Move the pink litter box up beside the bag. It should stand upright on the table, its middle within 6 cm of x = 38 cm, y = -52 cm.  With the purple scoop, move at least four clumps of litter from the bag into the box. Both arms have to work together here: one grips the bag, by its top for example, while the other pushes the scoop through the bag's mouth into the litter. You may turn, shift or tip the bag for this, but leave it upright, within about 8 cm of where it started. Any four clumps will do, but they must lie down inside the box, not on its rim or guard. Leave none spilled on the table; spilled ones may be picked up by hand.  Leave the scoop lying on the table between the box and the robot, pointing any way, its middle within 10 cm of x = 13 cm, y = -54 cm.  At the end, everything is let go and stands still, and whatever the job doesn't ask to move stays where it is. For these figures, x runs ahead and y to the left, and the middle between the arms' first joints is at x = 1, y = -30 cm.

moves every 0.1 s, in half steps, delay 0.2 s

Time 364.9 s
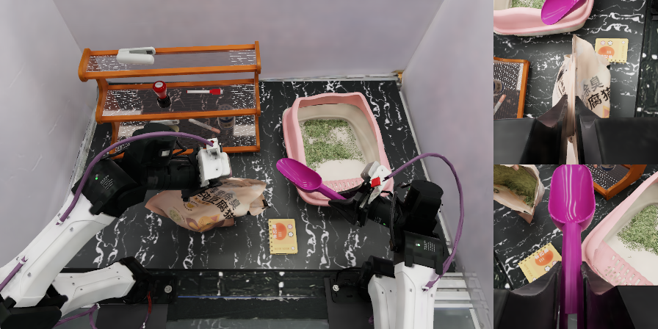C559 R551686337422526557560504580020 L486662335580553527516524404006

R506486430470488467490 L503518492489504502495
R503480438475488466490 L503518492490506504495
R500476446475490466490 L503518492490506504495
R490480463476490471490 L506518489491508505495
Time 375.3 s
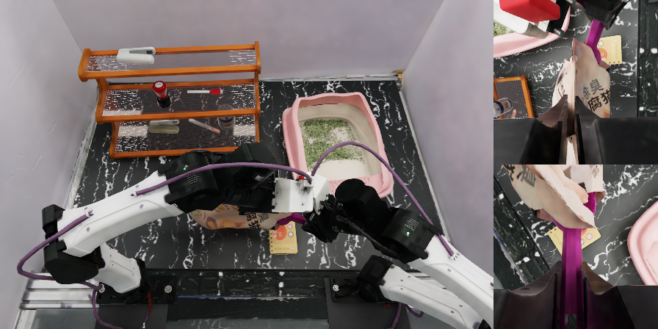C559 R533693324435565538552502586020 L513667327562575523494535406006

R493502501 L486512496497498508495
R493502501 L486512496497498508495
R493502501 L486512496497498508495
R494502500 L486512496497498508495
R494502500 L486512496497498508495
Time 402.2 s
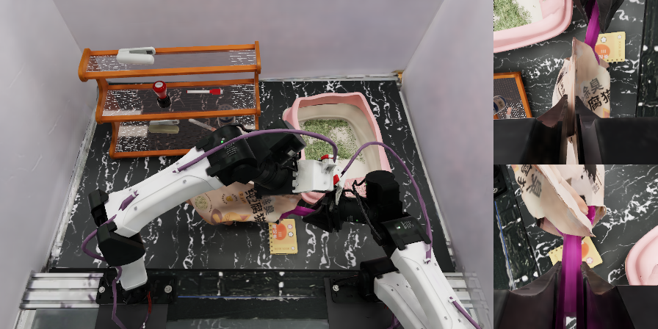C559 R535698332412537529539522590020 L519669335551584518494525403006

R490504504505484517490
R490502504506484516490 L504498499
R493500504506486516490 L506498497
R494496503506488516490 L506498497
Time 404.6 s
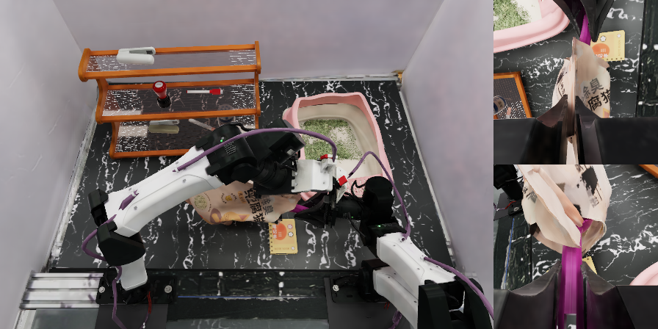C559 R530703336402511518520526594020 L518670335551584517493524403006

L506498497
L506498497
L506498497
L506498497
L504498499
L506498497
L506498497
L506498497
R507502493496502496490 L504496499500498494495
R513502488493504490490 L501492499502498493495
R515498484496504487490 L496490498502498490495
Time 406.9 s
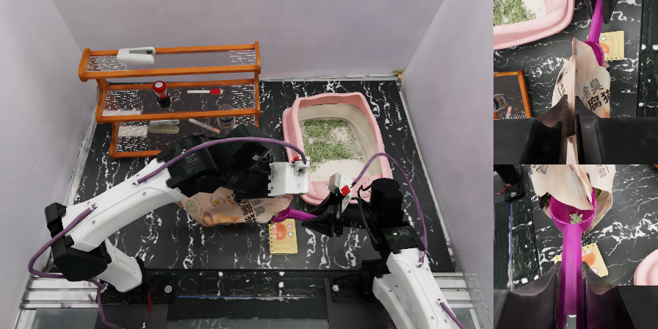C559 R534700330405523521526518595020 L510666333561576520496528404006

R511488501506504489490 L484486503505496487495
R513486502505504490490 L483486505505496487495
R513482505508504490490 L483486505503496489495
R511480506509504492490 L483488505503496489495
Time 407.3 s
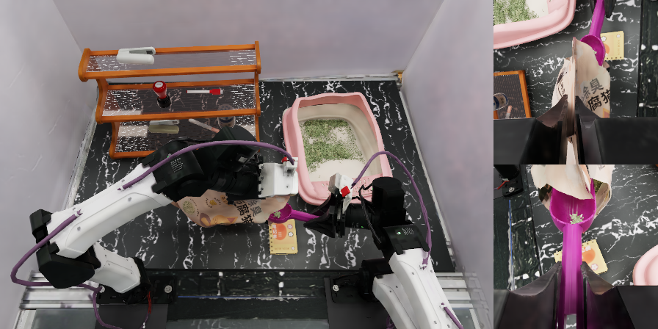C559 R535698329406526522526516595020 L507665332564573521498530404006

R510488505506504492490 L488490505503496492495
R507494505503504494490 L493490504503496492495
R507494505503504494490 L497492506503496494495
R505494506504504496490 L497492506503496494495
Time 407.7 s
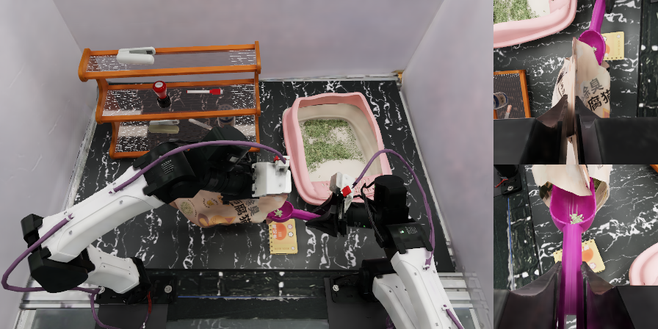C559 R535696329407528522527514595020 L505664332566572522499530405006

R505494506504504496490 L497492506503496494495
R505494506504504496490 L497492506503496494495
R505494506504504496490 L497492506503496494495
R504494504 L500492506502496496495
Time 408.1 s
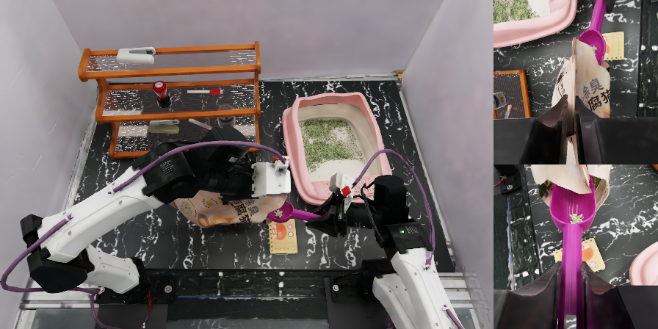C559 R536697329407528523527514595020 L505664332567571522499530405006

R503498503 L503492506
L503494506
L503494506
L503494506
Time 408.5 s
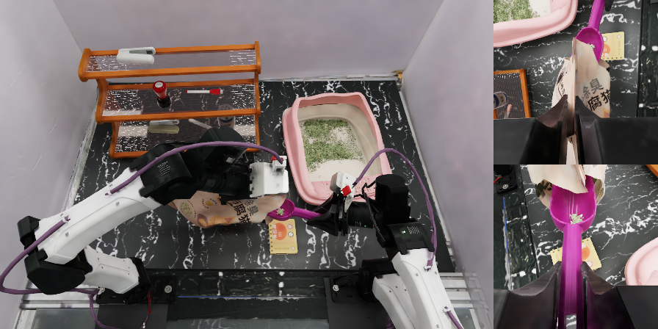C559 R536696329408529525529512595020 L504664332567571522500530405006

L504494504
L503494503
L503494503
R507498493501498501490 L496490504502502493495
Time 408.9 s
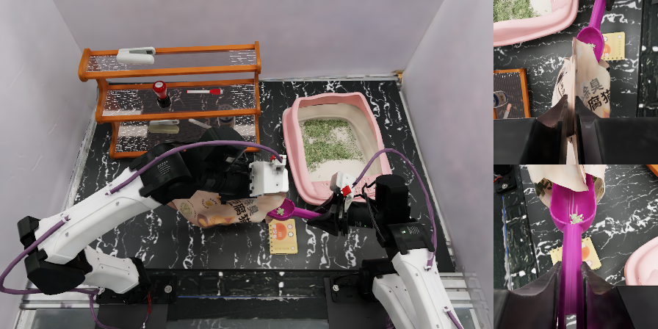C559 R536696329408530525529512595020 L504664332567571523501530405006

R513496485 L487486504502502487495
R519492483 L477484505501504483495
R515488475503494503490 L471482504502504482495
R513486472501492501490 L474482504502506482495
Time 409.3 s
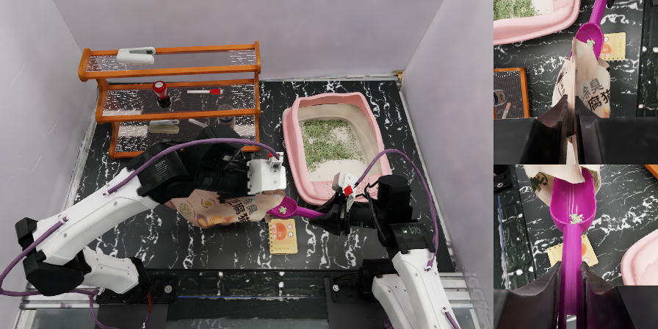C559 R538696330409530528532510594020 L503664333568569523503529404006

R511488468499494501490 L476484503502508482495
R513486464493496498490 L474484502502510482495
R513482461490500498490 L474484502504510480495
R512478460486504496490 L475486499505512482495
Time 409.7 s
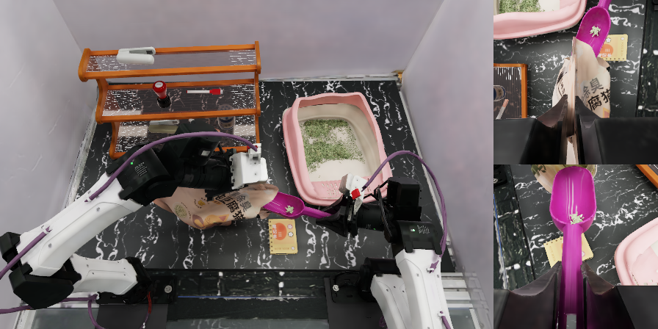C559 R542694329410532531534506594020 L497663335573564525509527404006

R511476458486506496490 L475486499505512482495
R512476462486508496490 L477488499506512483495
R514478468486512494490 L479488500508512485495
R515480475488516492490 L482490498508512485495
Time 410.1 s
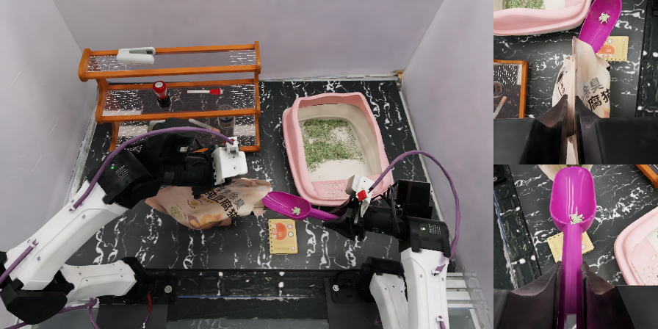C559 R545689326413536534539506592020 L491662336577559525513524404006

R514482479488518492490 L485490498509512486495
R515482487490520492490 L486490499509510486495
R516480491490524492490 L484492501509508489495
R528492513492532491490 L493492501509508492495
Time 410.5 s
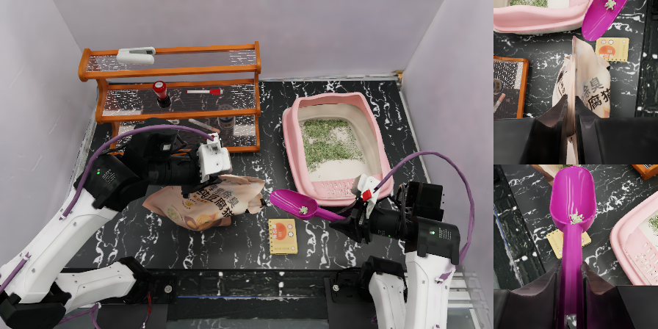C559 R548685324418540541546504588020 L486662337580554526517522404006

R538506533491540490490 L501492499512510495495
R549512550492548491490 L509492498511512498495
R554510562493552493490 L509492498511512498495
R555508566496554496490 L509492498511512498495
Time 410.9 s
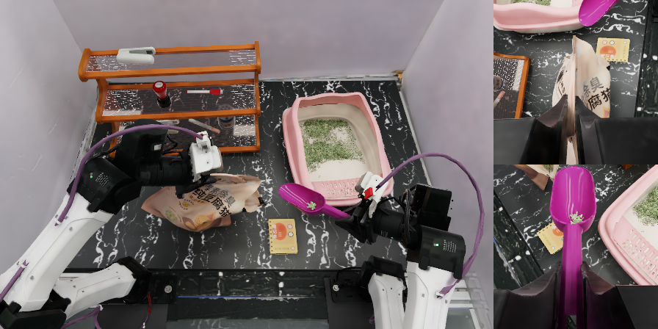C559 R552682325428545552559501581020 L483662337581552527519521404006

R555506566499554499490 L509490498511512498495
R555500566501554501490 L510492499511512498495
R555494566506552503490 L508492500511510498495
R552490569510548505490 L507492505509506498495
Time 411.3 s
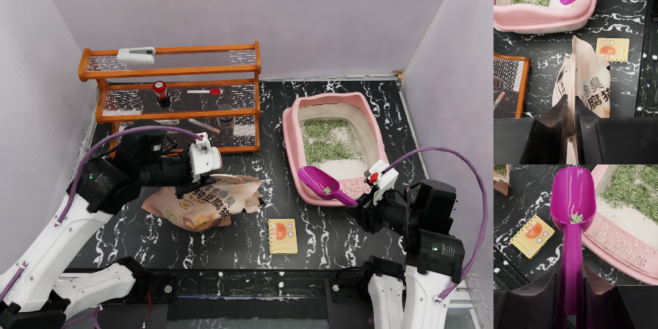C559 R560682333444548568577498564020 L483662337582551527518522404006

R550490573510542505490 L505492506509504498495
R546498583508534503490 L505492506509504498495
R544504593507526502490 L505492506507504499495
R538526598499516501490 L504492507506502497495
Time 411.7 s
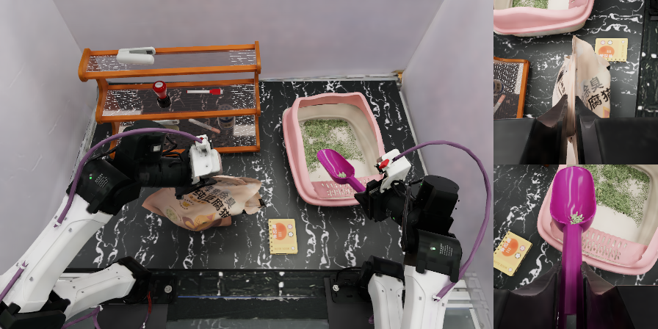C559 R567680341460545580589497546020 L483662336582551525515523404006

R532536592494510500490 L505492509506500497495
R524536580496506498490 L505492509506500497495
R516522556 L504492507
R509518543503502497490 L504492510
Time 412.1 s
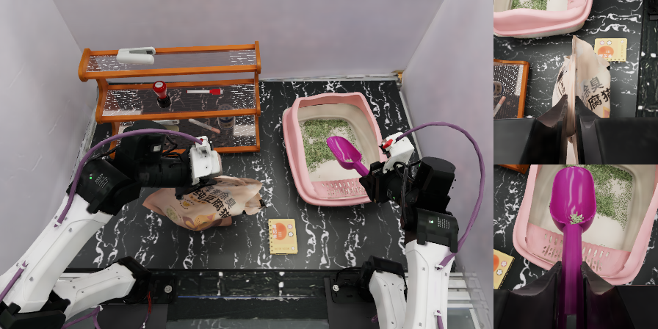C559 R572684353466548581592499539020 L484662336583551524514523404006

R508518536 L504492510
R507524534501502499490 L504492507
R506526530500500500490 L504492507
R504528529 L504492507
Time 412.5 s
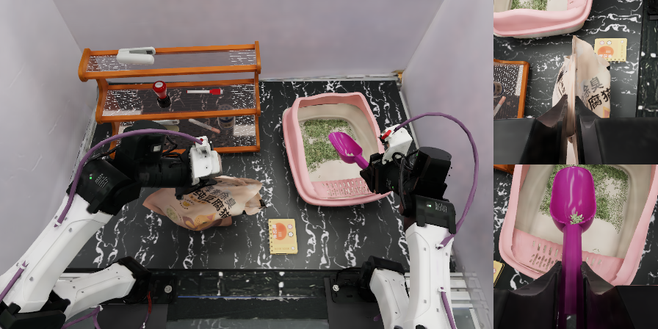C559 R574686359467550580592498538020 L484662336583551524514523404006

R504524526499500499490 L504492507
R503522524 L503492506
R503522521499500499490 L501492507
R502520520 L500492506
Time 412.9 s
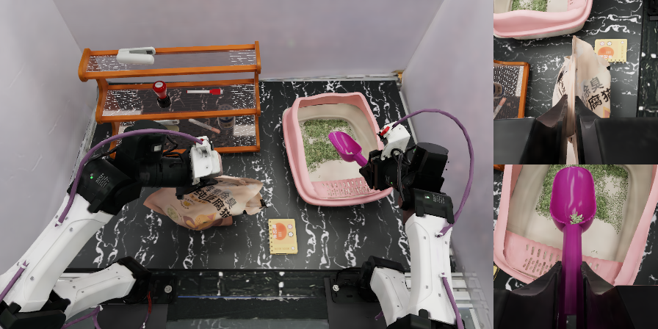C559 R575690362468552579592500538020 L484662336583551524514523404006

R501516516 L500492506
R498512513 L501492504
R498510510 L500494503
R498510507 L500492503
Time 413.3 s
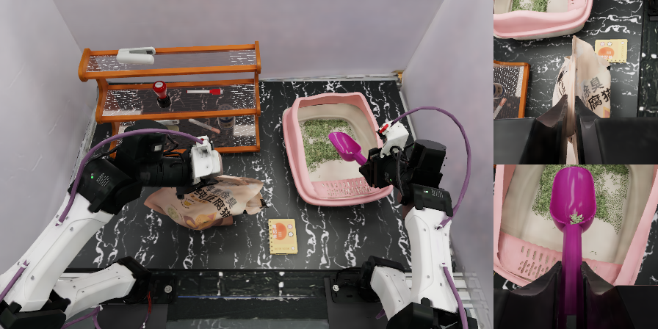C559 R576691364468554578593501538020 L484662337583550524514523404006

R498512507 L500494506
R498512507 L498494504
R497510506 L498494504
R498506504 L500494503
